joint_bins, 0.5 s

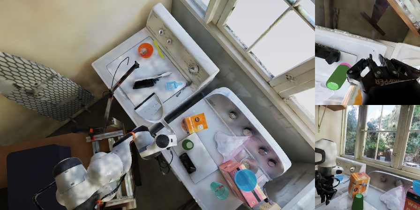R joints 3 -15 17 -161 6 147 -24, 350 117 81, 0 -1 -100, -62 78 -1, 28. Camera 320 123 1345, 4 19 -98, 98 -20 1

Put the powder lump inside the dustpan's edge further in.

124 152 130 127 116 152 136 84
